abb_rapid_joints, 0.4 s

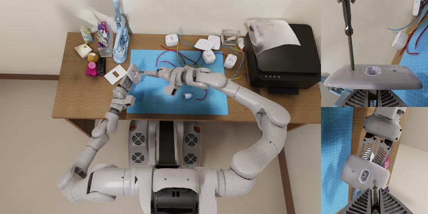R joints -20 -51 -77 -110 -38 19 26, 552 114 201, 36 77 -53, -14 61 78, 11. L joints 99 45 19 -99 25 -6 19, 603 212 102, 95 -31 -1, -16 -45 -88, 12. Camera -15 55 1252, 34 -1 -94, 1 -100 2
T_ROB_R: MoveAbsJ [-20.1,-51.1,-76.9,-110.1,-38.3,19.1,25.5], vmax, fine, tool0;
T_ROB_R: g_MoveTo 11.2;
T_ROB_L: MoveAbsJ [99.4,45.2,18.5,-99.5,24.9,-6.0,18.9], vmax, fine, tool0;
T_ROB_L: g_MoveTo 11.7;

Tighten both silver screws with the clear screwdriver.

T_ROB_R: MoveAbsJ [-21.5,-50.3,-75.5,-109.5,-22.9,12.2,30.9], vmax, fine, tool0;
T_ROB_R: g_MoveTo 0.0;
T_ROB_L: g_MoveTo 0.0;
